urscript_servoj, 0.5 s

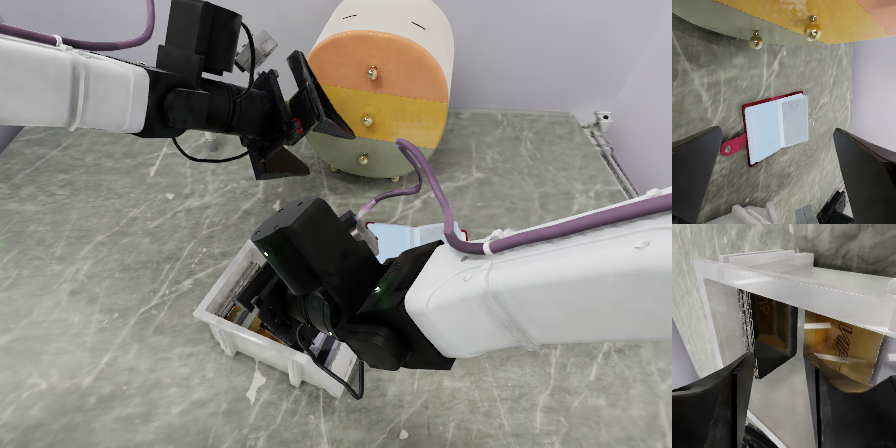R joints 57 101 49 8 13 82, 247 64 54, 57 46 -68, -28 -67 -69, 44. L joints -25 114 80 0 25 -46, 443 -5 139, 50 -70 -50, -12 -63 76, 91. Camera -14 -20 501, 66 -1 -75, 1 -100 3
servoj([0.9950, 1.7685, 0.8559, 0.1403, 0.2280, 1.4393]) # right
rq_move(134) # right
servoj([-0.4362, 1.9959, 1.4007, 0.0054, 0.4405, -0.7985]) # left
rq_move(2) # left

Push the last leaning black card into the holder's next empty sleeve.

servoj([0.9952, 1.7681, 0.8702, 0.1206, 0.2291, 1.4391]) # right
rq_move(177) # right
rq_move(0) # left
